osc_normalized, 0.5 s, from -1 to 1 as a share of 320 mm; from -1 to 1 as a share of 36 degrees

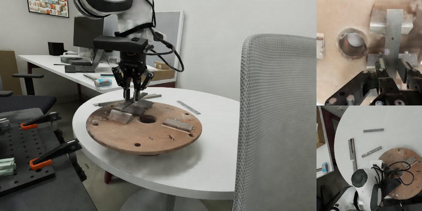R 397 -35 128, -1 1 -100, -57 82 1, 21. Camera 150 -499 298, 57 75 -34, 81 -58 9

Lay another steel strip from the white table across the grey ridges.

[0.003, 0.001, -0.002, -0.001, -0.010, -0.010, -0.14]
